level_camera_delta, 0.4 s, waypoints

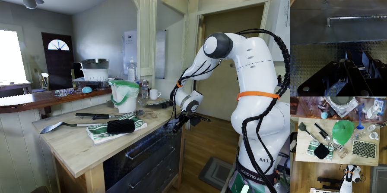R 233 529 963, -37 91 17, -62 -11 -77, 25. Camera 403, 0 26 97, 100 0 0

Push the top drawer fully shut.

R507501498501501499501
